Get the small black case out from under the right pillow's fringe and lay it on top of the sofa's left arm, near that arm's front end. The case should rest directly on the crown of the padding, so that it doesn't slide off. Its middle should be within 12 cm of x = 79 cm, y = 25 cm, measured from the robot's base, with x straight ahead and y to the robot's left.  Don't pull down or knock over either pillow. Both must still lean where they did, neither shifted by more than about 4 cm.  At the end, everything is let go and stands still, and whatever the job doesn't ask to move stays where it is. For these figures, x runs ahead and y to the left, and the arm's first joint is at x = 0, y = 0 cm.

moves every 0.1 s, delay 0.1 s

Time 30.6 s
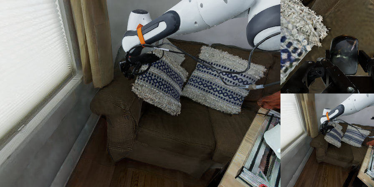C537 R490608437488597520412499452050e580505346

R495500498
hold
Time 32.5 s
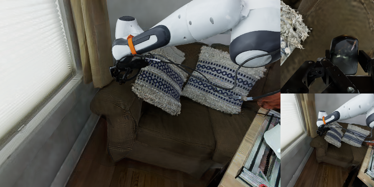C537 R478615433489597520412500453050e576517350

R476529505
R481525503
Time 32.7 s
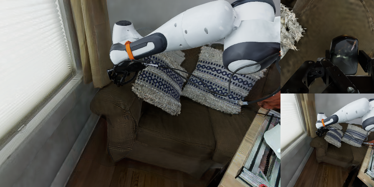C537 R474620434490597520412500453050e575525353

R485521502
R488518501
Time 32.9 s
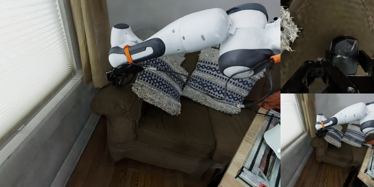C537 R472623434490597521411500453050e575529355

R490517500
R491516500
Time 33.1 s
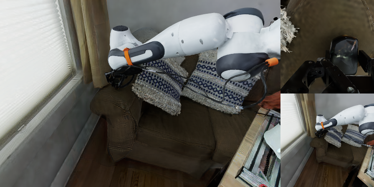C537 R471625435489597521412500453050e575532357

R492516500
R493516500
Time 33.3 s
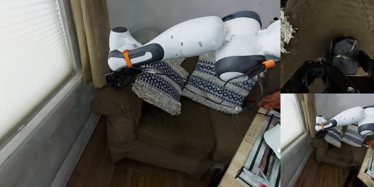C537 R470626435489597521412500453050e575534358

R494514499
R495511499
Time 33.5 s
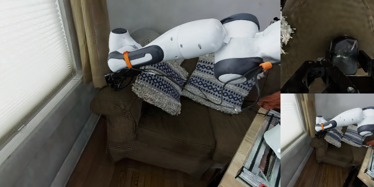C537 R470627435489597521412500453050e575535358

R496508498
R496507498
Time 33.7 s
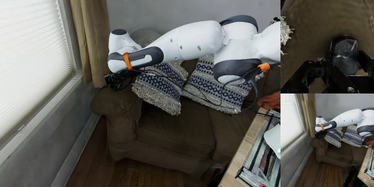C537 R469628435489597521412500453050e575536359

R497506498
R497507498
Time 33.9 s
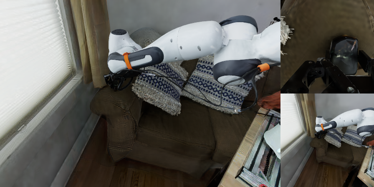C537 R469628435489597521412500453050e575537359

R498506499
R499505499
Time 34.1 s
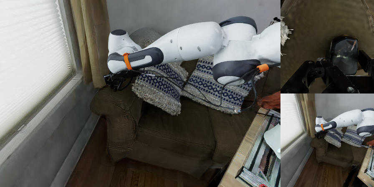C537 R469629435489597521412500453050e575537360

R499503500
hold
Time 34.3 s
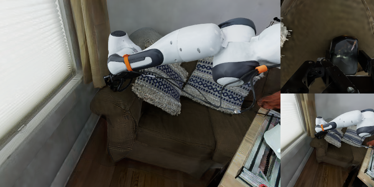C537 R469630434489597521412500453050e575538360

hold
hold
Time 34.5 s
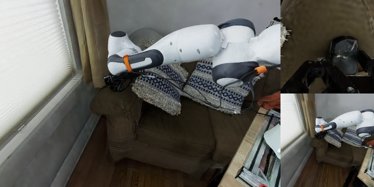C537 R468630435489597521412500453050e576539360

hold
hold
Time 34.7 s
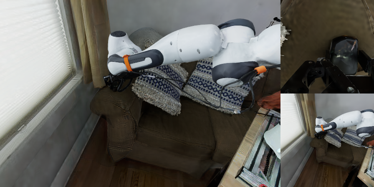C537 R468630435489597521412500453050e576539360

hold
R501499500500500499518
R501499500500500499518
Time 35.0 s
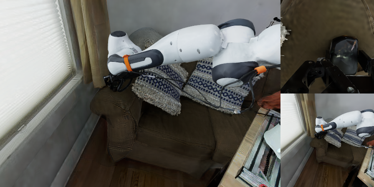C537 R468630435489597521412500453050e576539360

R500499500500500500518
R500500500500500500511
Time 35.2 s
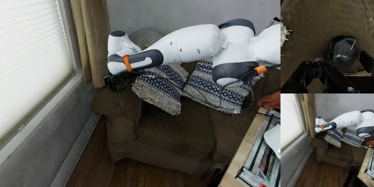C537 R468630434490597521412501453060e576539360

hold
hold
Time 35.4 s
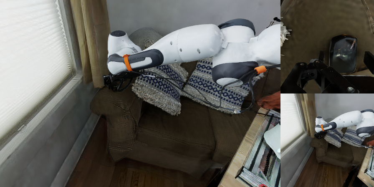C537 R468630434490597521412501453069e576539360

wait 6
R501492498
R502483496
R505467492500500500516
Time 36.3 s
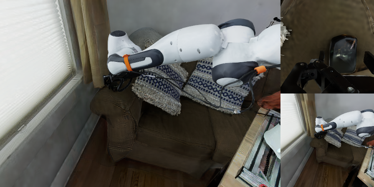C537 R468630434489597521412501453068e576539360

R509453489500500500516
R514443485500500499514
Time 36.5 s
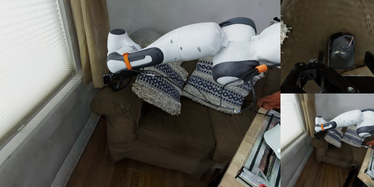C537 R468626434489597522412500453075e575536359

R519441482499500499505
R522450482
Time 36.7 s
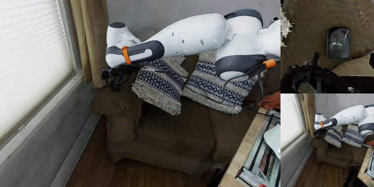C537 R467618433488597523411500454084e575530356

R524461483498499498500
R522477487498498498500
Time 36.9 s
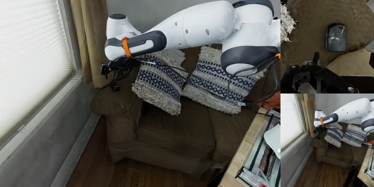C537 R468611432488597523411500455084e575524353

R519488491499498498500
R515495494499498498500
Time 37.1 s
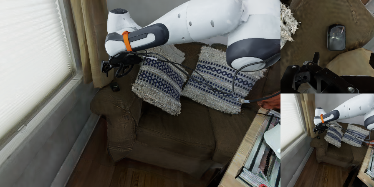C537 R470607430489597522411500455084e575520350

R512497496
R509496497
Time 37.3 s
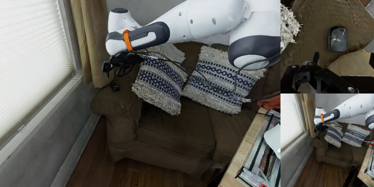C537 R471607430489597522410500456084e576518349

R508495497
R506495498
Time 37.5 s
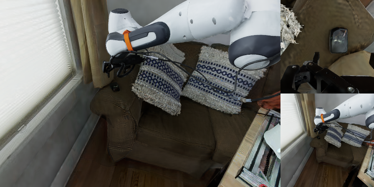C537 R472607429490597521411501455084e576518349

R505497499
R504499500
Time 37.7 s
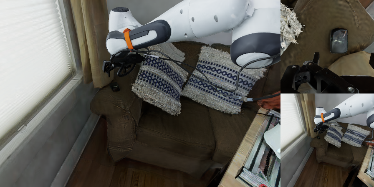C537 R473606429490597521411501454084e576516348

R502501502
R500502502
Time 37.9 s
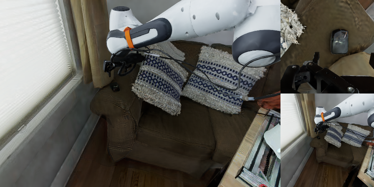C537 R474606428490597521411501453084e576515348

R498502502
R497501502
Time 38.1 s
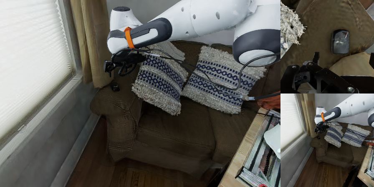C537 R474606429490597521411501454084e576515347

R497500501
R497501501
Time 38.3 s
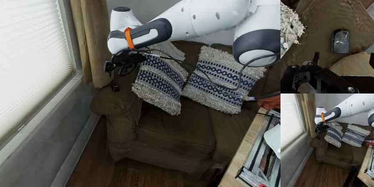C537 R474606429490597521411501454084e576515347

R498501501
R498501500
R498501500
R498501500
R498501500
R498501500
R498501501
R498501501
R498501501
R498501501
R498501501
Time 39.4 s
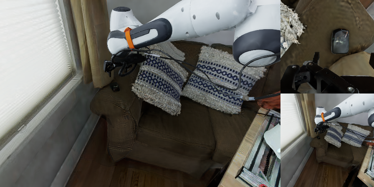C537 R474606429490597521412501453084e576515347

hold
hold
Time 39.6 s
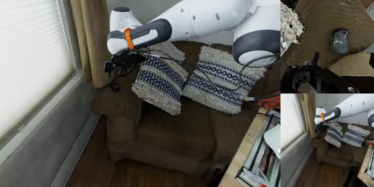C537 R474606429490597521412501453084e576515347

hold
hold
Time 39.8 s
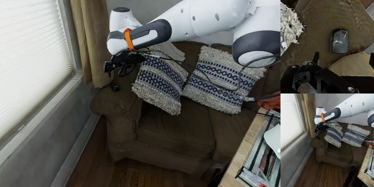C537 R473606429490597522412501453084e576516347

done
